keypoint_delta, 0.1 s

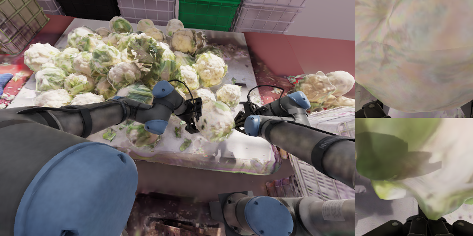R 311 680 337, -55 83 3, 5 0 100, 0. L 140 680 347, 58 81 -6, -9 0 -100, 74. Camera 757, 4 87 49, 100 -5 0

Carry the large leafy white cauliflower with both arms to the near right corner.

R502498502500500504499500495 L503497498503499498502499507
